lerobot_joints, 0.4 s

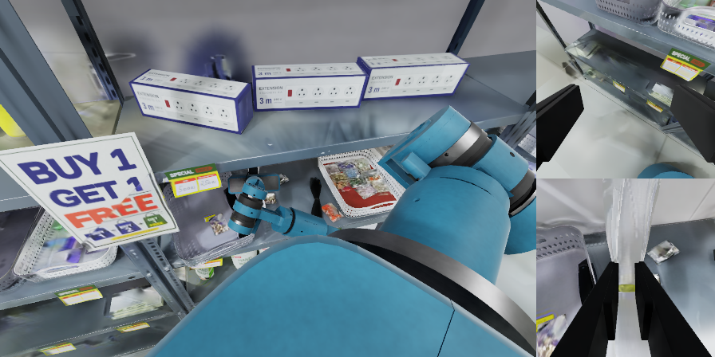R joints 113 -89 53 104 -36 -107 -116, 467 -454 158, 55 -52 -66, -69 -72 0, 12. L joints -98 -63 166 -123 36 87 -76, 487 300 117, 78 0 -62, 0 -100 0, 72. Torso joints 414. Base. Head -49 46. Camera 40 -44 772, 46 -52 -72, -75 -66 0
{"right_j1.pos": 112.7, "right_j2.pos": -89.0, "right_j3.pos": 52.9, "right_j4.pos": 103.8, "right_j5.pos": -35.6, "right_j6.pos": -107.5, "right_j7.pos": -115.6, "right_grip.pos": 16, "left_j1.pos": -98.2, "left_j2.pos": -62.6, "left_j3.pos": 165.6, "left_j4.pos": -123.4, "left_j5.pos": 35.6, "left_j6.pos": 86.5, "left_j7.pos": -76.4, "left_grip.pos": 100, "t1.pos": 413.5, "forward.pos": 0.0, "left.pos": 0.0, "turn_left.pos": 0.0, "pan.pos": -48.9, "tilt.pos": 45.7}

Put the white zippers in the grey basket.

{"right_j1.pos": 113.5, "right_j2.pos": -90.4, "right_j3.pos": 51.5, "right_j4.pos": 101.8, "right_j5.pos": -35.3, "right_j6.pos": -106.5, "right_j7.pos": -115.6, "right_grip.pos": 0, "left_j1.pos": -98.2, "left_j2.pos": -62.6, "left_j3.pos": 165.6, "left_j4.pos": -123.4, "left_j5.pos": 35.6, "left_j6.pos": 86.5, "left_j7.pos": -76.4, "left_grip.pos": 100, "t1.pos": 413.5, "forward.pos": -0.2, "left.pos": 0.0, "turn_left.pos": 0.0, "pan.pos": -48.8, "tilt.pos": 45.7}
